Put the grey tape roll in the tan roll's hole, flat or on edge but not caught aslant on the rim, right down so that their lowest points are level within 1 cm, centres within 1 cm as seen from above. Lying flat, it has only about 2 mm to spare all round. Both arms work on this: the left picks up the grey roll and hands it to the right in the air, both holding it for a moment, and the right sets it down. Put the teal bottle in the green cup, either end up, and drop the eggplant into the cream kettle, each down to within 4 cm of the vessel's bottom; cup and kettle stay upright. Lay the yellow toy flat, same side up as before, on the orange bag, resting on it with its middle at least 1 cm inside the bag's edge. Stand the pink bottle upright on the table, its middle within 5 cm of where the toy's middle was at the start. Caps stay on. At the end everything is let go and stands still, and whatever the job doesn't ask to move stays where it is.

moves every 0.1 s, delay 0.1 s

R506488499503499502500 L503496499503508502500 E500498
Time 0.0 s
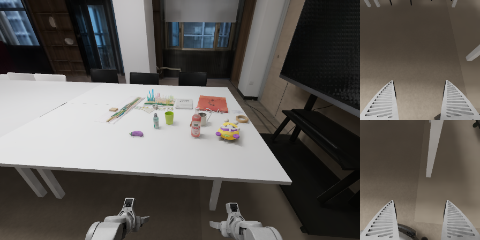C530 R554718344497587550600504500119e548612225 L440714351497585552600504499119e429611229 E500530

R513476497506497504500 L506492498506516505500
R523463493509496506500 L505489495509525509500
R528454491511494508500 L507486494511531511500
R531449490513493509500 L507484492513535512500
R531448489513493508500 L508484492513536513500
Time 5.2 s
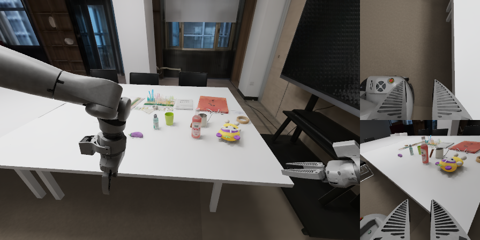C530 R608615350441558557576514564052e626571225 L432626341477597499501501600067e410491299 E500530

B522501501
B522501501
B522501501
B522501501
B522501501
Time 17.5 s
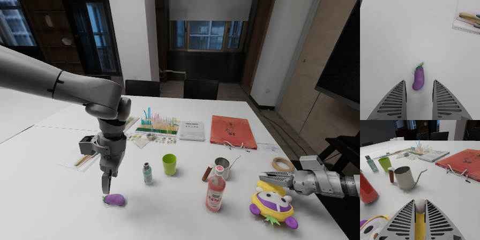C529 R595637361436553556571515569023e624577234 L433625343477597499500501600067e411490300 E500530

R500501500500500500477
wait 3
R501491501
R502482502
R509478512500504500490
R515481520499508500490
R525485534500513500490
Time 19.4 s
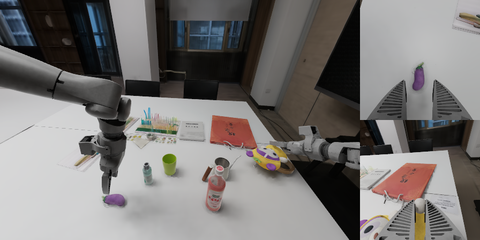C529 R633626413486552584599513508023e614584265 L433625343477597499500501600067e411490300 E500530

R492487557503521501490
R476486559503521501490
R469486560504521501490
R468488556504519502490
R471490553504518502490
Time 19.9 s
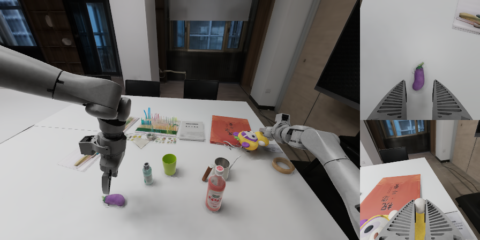C529 R626624440519549585595512471023e593588287 L433625343477597499500501600067e411490300 E500530

R479496543503514502490e449483542
R482501534503509502490
R490509521502505502490
R496514514
R501514509
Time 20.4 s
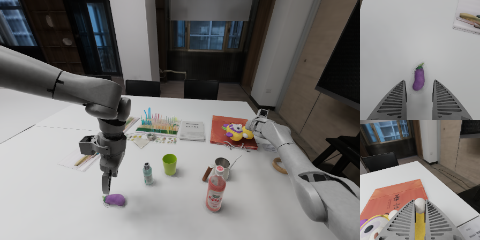C529 R620628454531547583590515458023e576582301 L433625343477597499500501600067e411490300 E500530

R501511507
R501504504501500500540
R501500502500500500540
R501499500500500500537
R501499500500500500512
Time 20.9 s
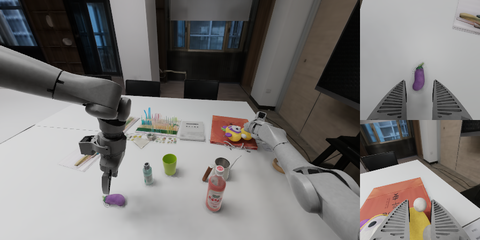C529 R620630456531547583590515458063e574579304 L433625343477597499500501600067e411490300 E500530

hold
R501503499
R501502499
hold
hold
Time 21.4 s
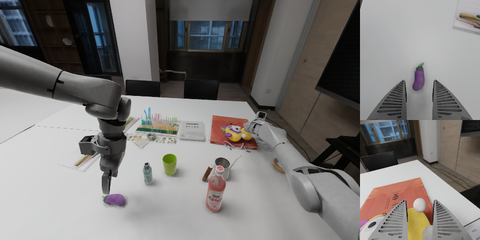C529 R620630456531547583590515458065e575581302 L433625343477597499500501600067e411490300 E500530

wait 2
R496495490
R493490481
R489489468
R486487460
R482487454500497500500
R481488451501494500500
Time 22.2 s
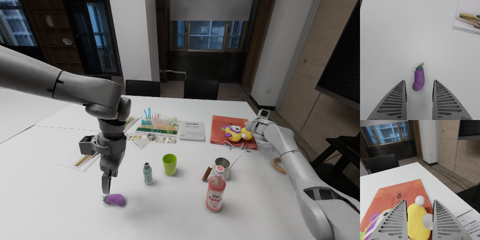C529 R614620442530546584590516459065e579592288 L433625343477597499500501600067e411490300 E500530

R481493445502489499500
R480496442502485499500
R478500438503480498500
R477501437504478498500
R476504436504477498500e534501422
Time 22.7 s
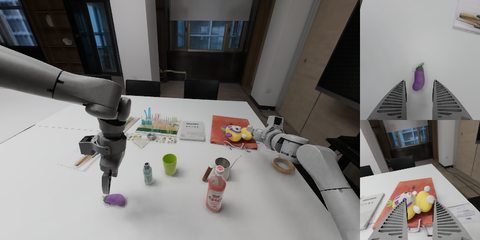C529 R603613412501538593598517492065e593601256 L433625343477597499500501600067e411490300 E500530

R475504437504477498500e528494426
R472508438504479498506
R469509440505479499506
R467510442505479499509
R467510443505480499507
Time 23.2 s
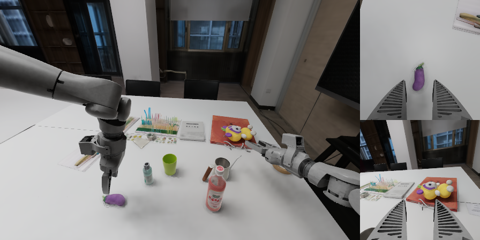C529 R589613386469530590595514528072e603597228 L433625343477597499500501600067e411490300 E500530

R466509444505481499509
R467508444505481499507
R468507445505481499510
R468506445505480499507
R468505446505480499509
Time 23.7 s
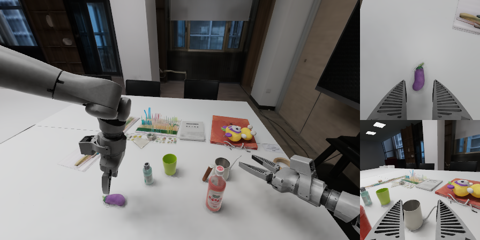C529 R570616359439522576579509561086e605591212 L433625343477597499500501600067e411490300 E500530

R468505446506481499507e495497487
R469505448506481500509e494500490
R469504450505482500506
R475503459505485500507
R478503466504487500505
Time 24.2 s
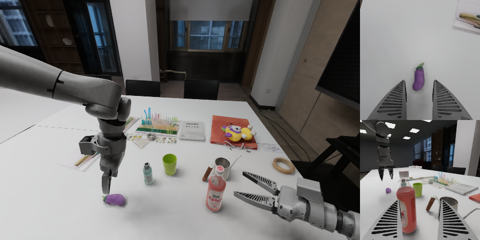C529 R553618332416516552553501585099e604589207 L433625343477597499500501600067e411490300 E500530

R489502482502494499500
R498500495e505495498
Re505496499
hold
hold
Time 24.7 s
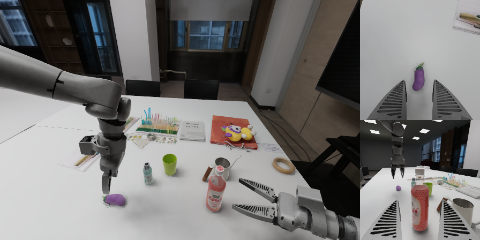C529 R552619329415517549550500587101e605588206 L433625343477597499500501600067e411490300 E500530

hold
hold
hold
hold
R490501506
R480503512
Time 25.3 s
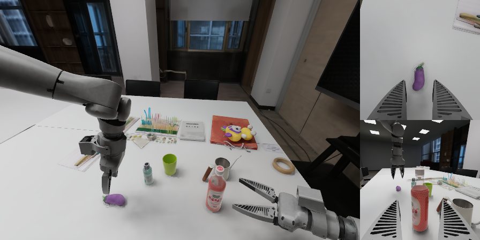C529 R551619330415516550551500586101e604589207 L433625343477597499500501600067e411490300 E500530

R472504517501499500500
R470504520
R473503520
R476502518
R482502514
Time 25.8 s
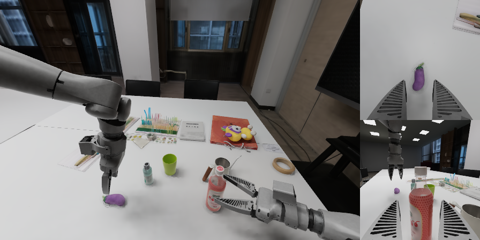C529 R537621337414515549550500587101e603593211 L433625343477597499500501600067e411490300 E500530

R486501512
R493500507500500499460
R497500504500500499460
R500500502500500499478
R500500502501500499493
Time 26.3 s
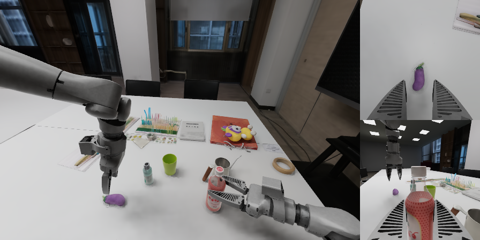C529 R533621340414515549550500587067e602594214 L433625343477597499500501600067e411490300 E500530

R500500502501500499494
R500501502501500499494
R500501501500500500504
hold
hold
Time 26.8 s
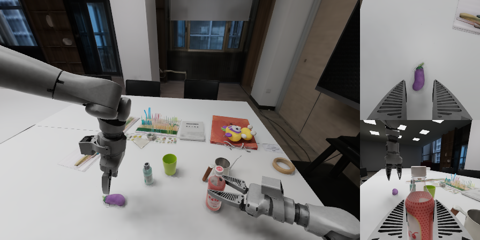C529 R533622340415515550550500586067e602594214 L433625343477597499500501600067e412490300 E500530

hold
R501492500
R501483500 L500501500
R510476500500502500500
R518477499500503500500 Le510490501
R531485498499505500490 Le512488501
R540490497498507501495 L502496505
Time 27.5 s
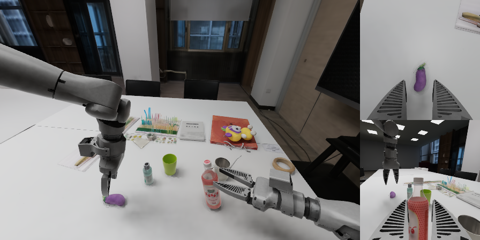C529 R541612342417516554554498584055e604592212 L433626343477597499500501600067e413489301 E500530

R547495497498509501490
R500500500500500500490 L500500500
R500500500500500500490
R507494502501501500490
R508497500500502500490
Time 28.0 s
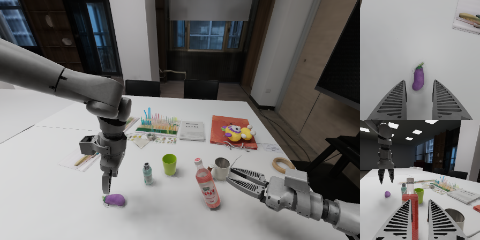C529 R550610342421516559559498581036e605590209 L433626343477597499500501600067e414488300 E500530

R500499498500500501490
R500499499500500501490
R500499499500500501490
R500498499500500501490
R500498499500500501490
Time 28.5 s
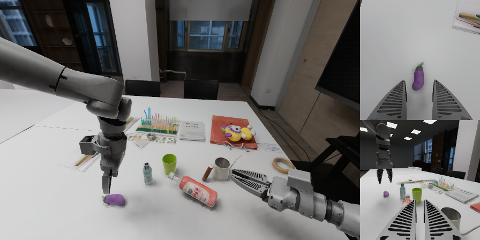C529 R551610342421516559559498580012e605589208 L434626343477597499500501600067e414487300 E500530

R500499499500500500492
R500499499500500500495
R500499500500500500495
hold
hold
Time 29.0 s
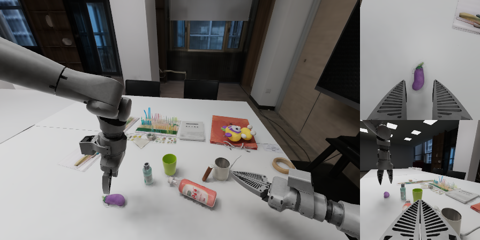C529 R550610342421516559559498581000e607589210 L434626343477597499500501600067e414487300 E500530

hold
R491497502494498500540
R481495505489495500540
R469492507483492500540
R462489510479491500523
R457489510477490500528
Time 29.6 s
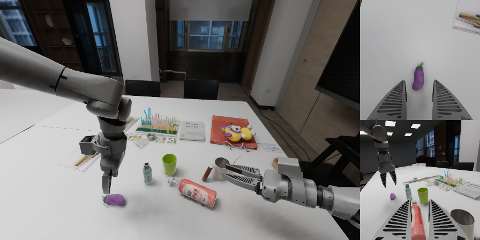C529 R539607344415526547552519583052e613586222 L434626343477597499500501600067e414487300 E500530

R457488512477489499519
R459485514477489499524
R464481518479490498517
R470481520483492496520e490491589
R472481521485492494513e481490586
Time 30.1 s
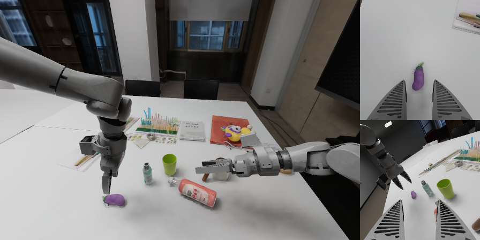C529 R516604347410541513536557574093e618580261 L434626343477597499500501600067e414487300 E500530

R477486516491493489511
R486490515498494484506
R492501507503494480500e487475550
R497507503506494477500e498461542
R502509504508494475500
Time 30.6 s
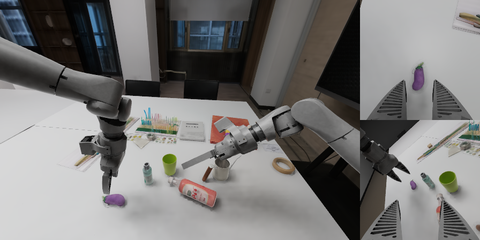C529 R510607348423564502544549575100e611571288 L434626343477597499500501600067e415487300 E500530

R506507508509495474500
R504505509509495474500e493441541
R504503511510494474500
R501499516511494475500
R499503511510493476500
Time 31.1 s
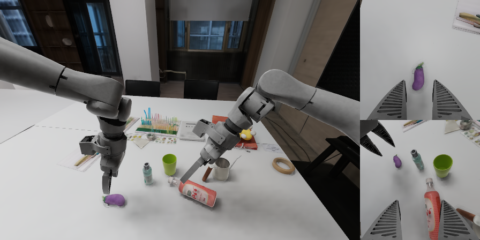C529 R512617347464593504552516584100e603546307 L434626343477597499500501600067e415487300 E500530

R499504509510494476500
R497505507509494477500e456446529
R495502509508495481500e457448522
R494498511507496485500
R496496508505497492500
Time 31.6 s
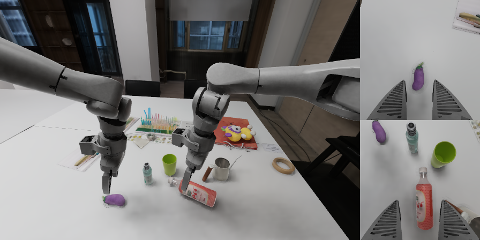C529 R512622347494599511546493588100e589530318 L434626343477597499500501600067e415487300 E500530

R497496506502498497500e490488502
R500498504e498493500
R501498505
R502499504
R502499504
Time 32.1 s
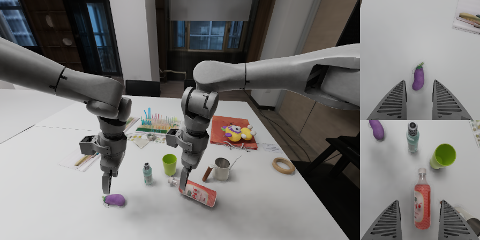C529 R511621348496599512544491589100e583525320 L434626343477597499500501600067e415487300 E500530

R502499504
R501499502
hold
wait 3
R499510502
R499521503
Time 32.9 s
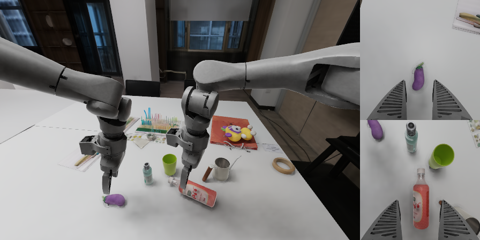C529 R512623350497599514545489589101e583527320 L434626343477597499500501600067e415487300 E500530

R498534501e498513501
R497541501e497514501
R497539503
R497537501
R498533499
